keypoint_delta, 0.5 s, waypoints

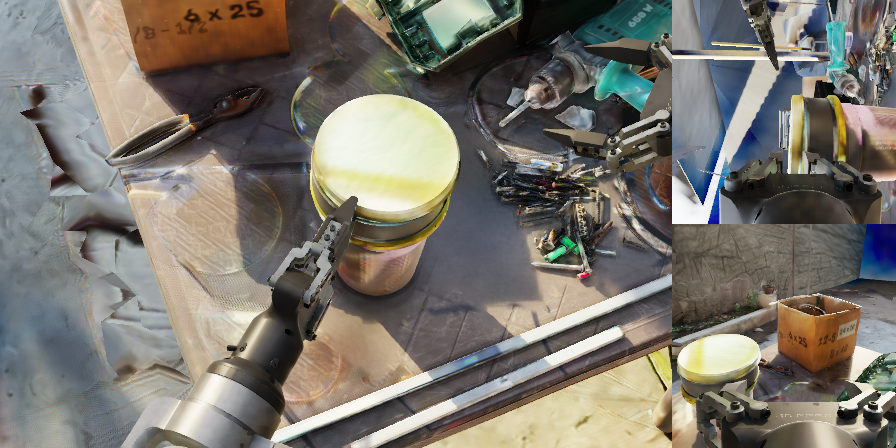R 208 737 545, -83 34 43, 46 1 89, 103. L 12 764 431, 46 0 89, 0 100 0, 22. Camera 966, 0 88 48, 100 0 0

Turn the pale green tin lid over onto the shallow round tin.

R500500500498501497502501504 L481499462499540500498459500
